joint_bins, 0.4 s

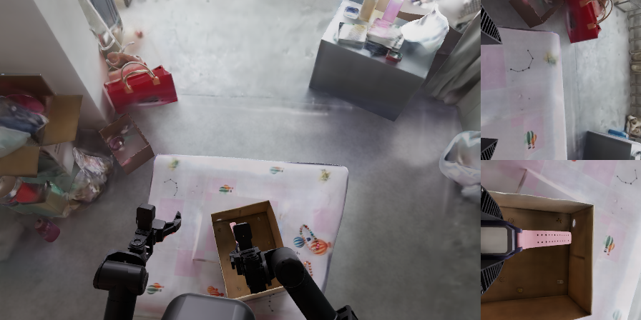R joints -12 -23 33 -121 -100 69 -82, 339 -53 213, 41 15 -90, 34 -94 -1, 42. L joints 12 9 1 -125 6 54 -5, 469 227 204, 80 -12 -58, -14 -99 2, 94. Camera 78 -49 1401, 45 2 -89, 8 -100 1

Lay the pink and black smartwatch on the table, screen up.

116 134 150 133 126 127 125 0 128 128 128 128 128 128 128 255
